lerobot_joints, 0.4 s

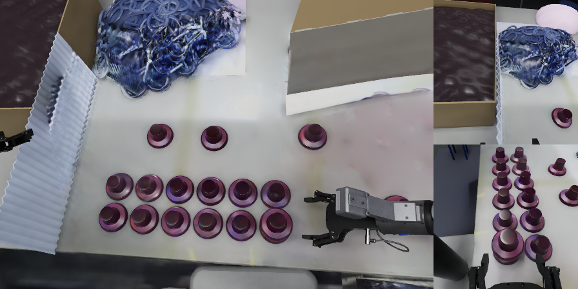R joints -20 72 -6 -123 33 13 49, 271 -120 145, 10 78 -62, 99 -12 1, 69. L joints 28 60 -48 -103 -58 64 -22, 417 518 253, 71 -11 -70, -4 -99 11, 69. Camera 124 -2 860, 40 11 -91, 4 -99 -10
{"right_j1.pos": -19.6, "right_j2.pos": 71.8, "right_j3.pos": -5.5, "right_j4.pos": -123.2, "right_j5.pos": 32.7, "right_j6.pos": 13.0, "right_j7.pos": 49.2, "right_grip.pos": 99, "left_j1.pos": 28.3, "left_j2.pos": 60.4, "left_j3.pos": -47.9, "left_j4.pos": -103.1, "left_j5.pos": -58.0, "left_j6.pos": 63.7, "left_j7.pos": -22.3, "left_grip.pos": 99}

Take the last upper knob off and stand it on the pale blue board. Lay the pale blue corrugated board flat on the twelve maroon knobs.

{"right_j1.pos": -20.4, "right_j2.pos": 71.9, "right_j3.pos": -5.2, "right_j4.pos": -123.3, "right_j5.pos": 32.7, "right_j6.pos": 12.9, "right_j7.pos": 49.1, "right_grip.pos": 100, "left_j1.pos": 35.0, "left_j2.pos": 62.6, "left_j3.pos": -52.0, "left_j4.pos": -101.0, "left_j5.pos": -60.3, "left_j6.pos": 60.9, "left_j7.pos": -23.0, "left_grip.pos": 100}
